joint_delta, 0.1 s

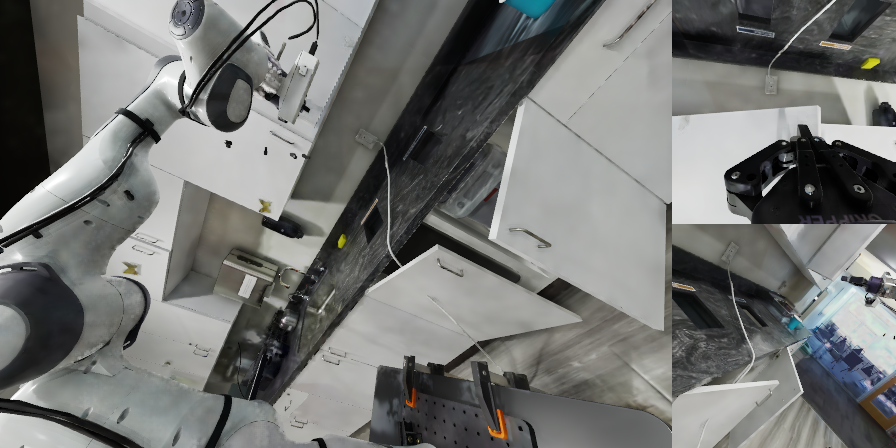R joints -9 7 -9 -95 65 125 -86, 731 -82 499, 71 53 -47, -60 80 -2, 0. Camera 132 -454 406, 57 79 -21, 24 -40 -89

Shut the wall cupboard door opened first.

R502557503557514505510499
